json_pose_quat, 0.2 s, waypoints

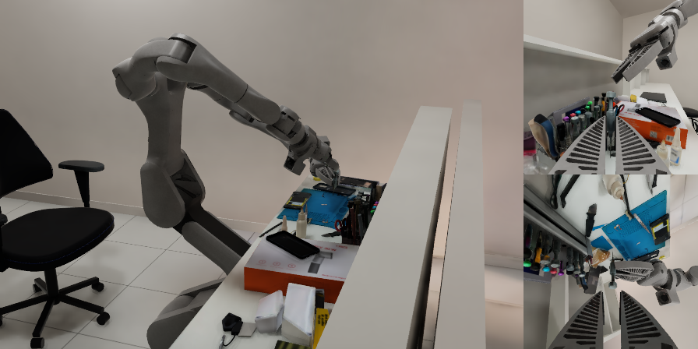R 582 34 254, 26 77 -58, -86 46 21, 27. L 578 95 175, 47 -88 -7, -88 -47 0, 13. Camera 964 -1665 852, -32 88 -34, 94 34 0
{"right": {"position": [0.582, 0.034, 0.254], "rotation": [0.333, -0.418, 0.785, 0.313], "gripper": 0.027}, "left": {"position": [0.578, 0.095, 0.175], "rotation": [0.353, 0.626, -0.378, 0.584], "gripper": 0.013}}

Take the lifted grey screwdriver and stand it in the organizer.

{"right": {"position": [0.582, 0.035, 0.254], "rotation": [0.333, -0.417, 0.785, 0.313], "gripper": 0.029}, "left": {"position": [0.582, 0.092, 0.178], "rotation": [0.355, 0.619, -0.371, 0.595], "gripper": 0.000}}
